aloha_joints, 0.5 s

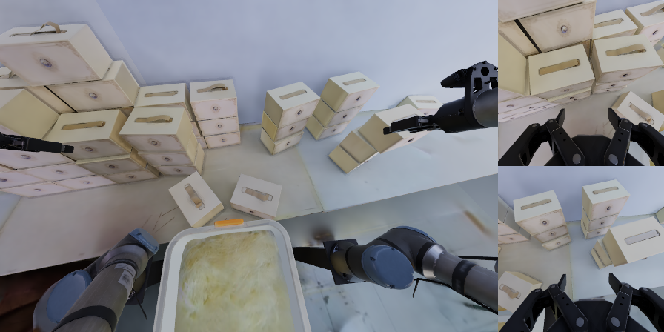R joints -71 -54 -111 -78 81 16, 379 -532 439, 48 0 -87, 0 -100 0, 88. L joints -47 -54 -112 -85 70 49, 379 522 417, 46 -5 -89, -16 -99 -3, 87. Camera 89 -22 765, 49 -5 -87, -7 -100 2
[-0.816, -0.942, -1.950, -1.490, 1.218, 0.859, 1.00, -1.243, -0.942, -1.936, -1.354, 1.413, 0.282, 1.00]

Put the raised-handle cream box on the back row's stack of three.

[-1.100, -1.112, -2.030, -1.487, 1.175, 1.418, 1.00, -1.243, -0.942, -1.936, -1.354, 1.413, 0.282, 1.00]
